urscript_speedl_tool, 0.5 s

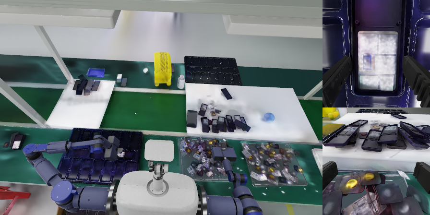R 446 1200 507, 6 35 94, 100 -2 -5, 82. L -292 1237 434, 26 97 1, -4 2 -100, 51. Camera 1308, 1 83 56, 100 -1 0

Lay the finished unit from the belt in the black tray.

speedl(in_tool([0.000, 0.000, 0.000, 0.00, 0.00, 0.00]), a=5) # right
rq_move(0) # right
speedl(in_tool([-0.007, 0.000, 0.012, 0.00, 0.00, 0.00]), a=5) # left
rq_move(205) # left
